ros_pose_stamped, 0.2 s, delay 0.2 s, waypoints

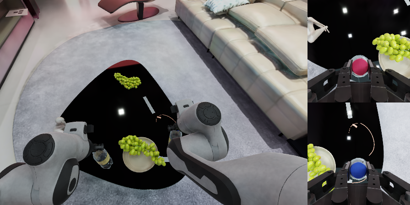R 534 -246 227, 40 0 -92, 1 -100 0, 28. L 530 144 230, 37 -10 -93, -20 -98 2, 28. Camera 217 -43 865, 60 -16 -78, -26 -97 0
right_pose: {position: {x: 0.5337, y: -0.2464, z: 0.2271}, orientation: {x: 0.979, y: 0.006, z: 0.206, w: 0.000}}
right_gripper: {position: 0.0279}
left_pose: {position: {x: 0.5298, y: 0.1443, z: 0.2305}, orientation: {x: 0.976, y: -0.096, z: 0.191, w: 0.031}}
left_gripper: {position: 0.0280}

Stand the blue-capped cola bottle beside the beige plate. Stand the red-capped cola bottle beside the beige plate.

right_pose: {position: {x: 0.5378, y: -0.2451, z: 0.2274}, orientation: {x: 0.978, y: 0.014, z: 0.208, w: -0.002}}
right_gripper: {position: 0.0001}
left_pose: {position: {x: 0.5378, y: 0.1435, z: 0.2313}, orientation: {x: 0.974, y: -0.096, z: 0.204, w: 0.021}}
left_gripper: {position: 0.0000}
